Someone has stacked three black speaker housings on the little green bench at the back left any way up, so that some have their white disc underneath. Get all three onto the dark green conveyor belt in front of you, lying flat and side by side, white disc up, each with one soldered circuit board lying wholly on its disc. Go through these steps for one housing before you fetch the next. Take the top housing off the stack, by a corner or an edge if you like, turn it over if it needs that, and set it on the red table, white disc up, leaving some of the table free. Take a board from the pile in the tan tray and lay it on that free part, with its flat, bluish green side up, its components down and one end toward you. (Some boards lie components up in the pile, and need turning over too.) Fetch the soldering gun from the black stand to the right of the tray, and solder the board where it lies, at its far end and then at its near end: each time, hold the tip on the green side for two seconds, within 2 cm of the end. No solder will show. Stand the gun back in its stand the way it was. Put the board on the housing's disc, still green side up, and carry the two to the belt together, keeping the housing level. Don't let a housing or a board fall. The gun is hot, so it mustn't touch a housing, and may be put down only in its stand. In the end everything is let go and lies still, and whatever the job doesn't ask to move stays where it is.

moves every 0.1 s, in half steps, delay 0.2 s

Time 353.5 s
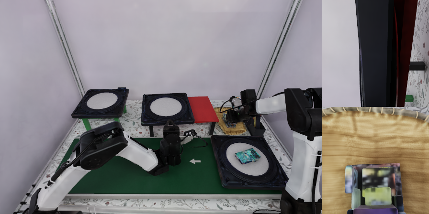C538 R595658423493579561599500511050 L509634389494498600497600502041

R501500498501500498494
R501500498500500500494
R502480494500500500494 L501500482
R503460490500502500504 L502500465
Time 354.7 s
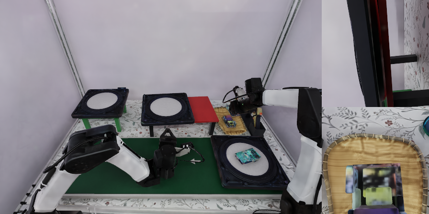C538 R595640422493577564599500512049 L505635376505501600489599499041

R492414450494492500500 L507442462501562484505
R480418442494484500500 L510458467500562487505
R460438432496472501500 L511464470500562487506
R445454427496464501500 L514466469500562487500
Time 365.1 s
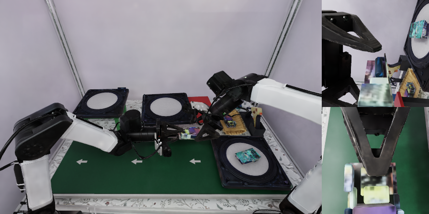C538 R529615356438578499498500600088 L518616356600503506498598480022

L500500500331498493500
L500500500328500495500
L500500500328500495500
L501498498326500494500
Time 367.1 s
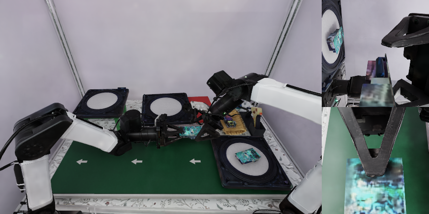C538 R529615356438578499498500600088 L518616358600502500502400501022

hold
hold
hold
R499502502498500501494
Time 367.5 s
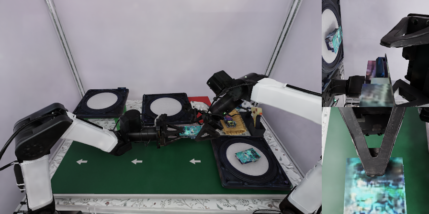C538 R529615356438578499498500600088 L518616358600501500501400501022

R499502502498500501494
R499502502498500501488 L500504500
R500502500498500499488 L500504500
R500502500498500499488
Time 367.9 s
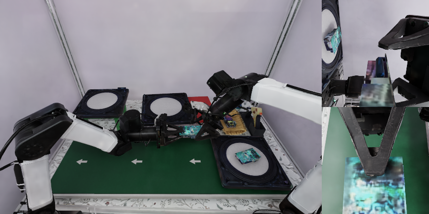C538 R529615356438578499498500600081 L518615358600501500501400501022

R500502500498500499488
R500504500498500499488
R500504500498500499488
R498502499499500502488
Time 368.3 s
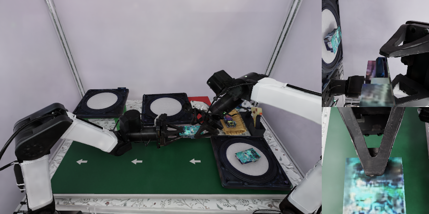C538 R529614356438578499498500600063 L518615358600501500501400501022

R500500500499500502488
R498500499499500502488
R498500499502500501488
R498500499502498501494
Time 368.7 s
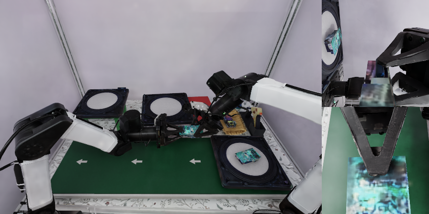C538 R529615356438579498498501600049 L518615358600501501501400501022

R500500500501500502494
R499500502501500502494 L501502498499502502540
R500500500500500500504 L501502498499502502540
L501502498499502502531
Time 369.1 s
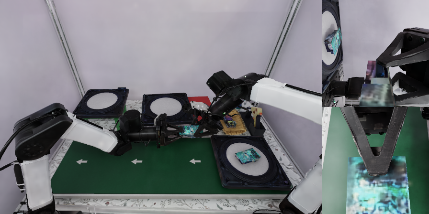C538 R529615356438579498498501600049 L518615358600501501501400501027

hold
hold
hold
hold
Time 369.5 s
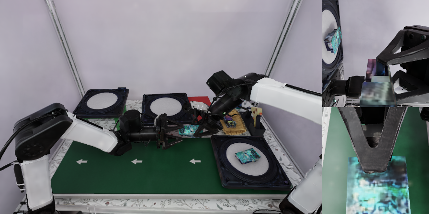C538 R529615356438578498498501600049 L518615358600501500501400500063

hold
R519500499 L481500501
R539500501 L462498501
R552504515500512500500 L437494502501496498500
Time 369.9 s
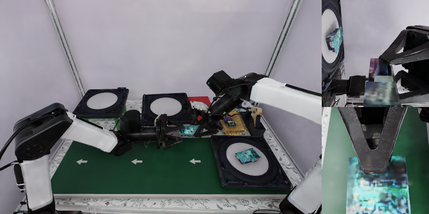C538 R529615356438578498498501600049 L518616358600502500502400501063

R561504527498524499500 L419482507503492497500
R548502535500532500500 L410458521506480495500
R532498547502538501500 L412442528506472493500
R519498547502538501500 L427448528506472493500
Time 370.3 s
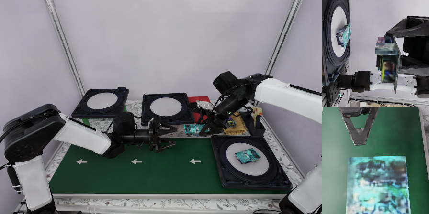C538 R535616359438579501504502600049 L509618357600504501504400503063

R519502554501544498500 L427458535503466497496
R524502559501548496500 L424474544498462501500
R524502559503546497500 L426484545494462505500
R527502564504550495500 L421476547497458503500
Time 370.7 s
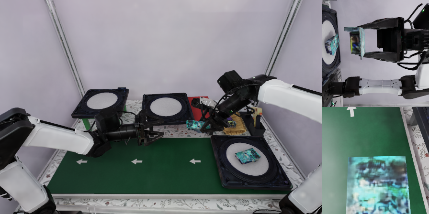C538 R537617365438578509518503598049 L498608358599499512499400499061

R526504566504552495500 L419476549497456503500
R527504562504548495500 L424486546494460505500
R528506567501550496500 L421486549494458505495
R531510570501552496500 L418486551493456504495
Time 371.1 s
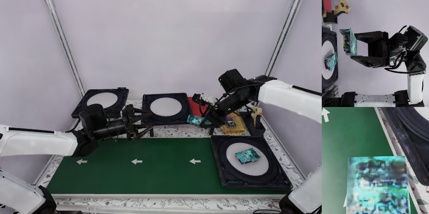C538 R539617373442578522538502593049 L486600363595498530499400498060

R528512567501550496500 L422494545493458504500
R529514571501552496500 L418492544493458504500
R528514573501554496500 L415490546493458504500
R529512571501552496500 L422496545490460505500
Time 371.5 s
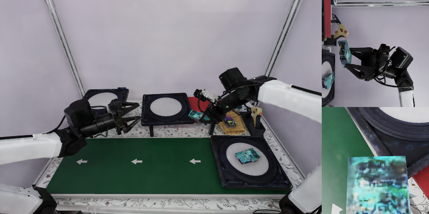C538 R541618379446579531552502585049 L476595367590497544499400497055

R530510576501552496500 L419492547490458505495
R531504578503554497500 L417486546493458504495
R529494578507552498500 L422482545493460502500
R528486581509554497500 L417466546498458501500
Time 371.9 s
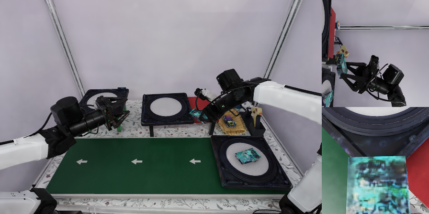C538 R543622385455581537567503574049 L465592371581499559500400499052

R529482584511554497500 L415456546498458499500
R528482579511552499500 L420454543500460500500
R528486579511552499500 L416452544500458500495
R531486578509554498500 L414456543500458500495
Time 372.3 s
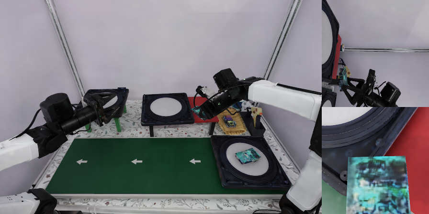C538 R545623393464582545580503560049 L454588376569501572501400501051

R529482578511552499500 L419460540498460499500
R531482578511554497500 L415458541500458500500
R534486575509556497500 L413454539500458500500
R533486570509552497500 L416454537500460500500
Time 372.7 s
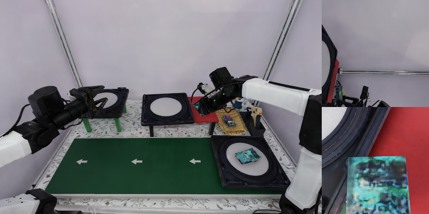C538 R547624401473582550590503544049 L443583381556501583501400501046

R534492569507554496500 L412452536500458500500
R537500563506554495500 L410452536500458500500
R537500557506550495500 L419460532500462500500
R534510546506544495500 L421462533500464500494
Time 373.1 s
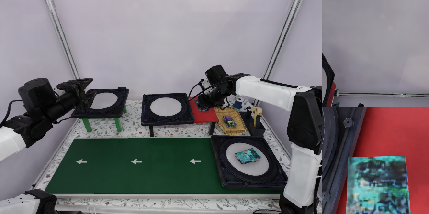C538 R549625411483582555596502527049 L433577385541502591501400501046

R534516533506536495500 L430472531500466500494
R531514528506530493500 L436474531498470499500
R526514526508524494500 L442474526500472500500
R522514523508520494500 L449474522500476500500
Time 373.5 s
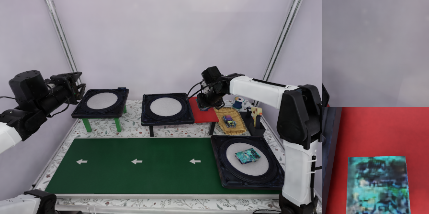C538 R550628415491582556599502513049 L423572388527501596501400501041

R520514523510518495500 L454476520500478500500
R520514518508516494500 L459480517500480500500
R520520516508516494500 L468484516500484500500
R520520516508514494500 L476490512500488500500
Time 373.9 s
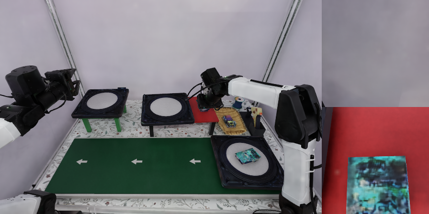C538 R551630417493582556600502510049 L418569390519502598501400502041

R520522516508514494500 L482490511502490501500
R518522516508514494500 L483488509502492501500
R518514518508514494500 L483488509502492499500
R518510518508514494500 L484488510502492499500
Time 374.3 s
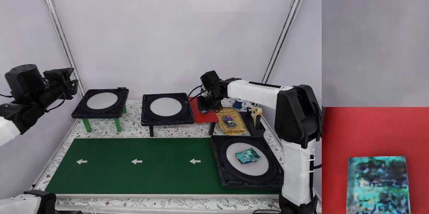C538 R551633416493582556600502509049 L416569391516502599501400502041

R518506518508514494500 L487490509502494499500
R518504516506512493500 L492490506
R519504514506512493500 L495492503
R519506512506512493500 L498492499
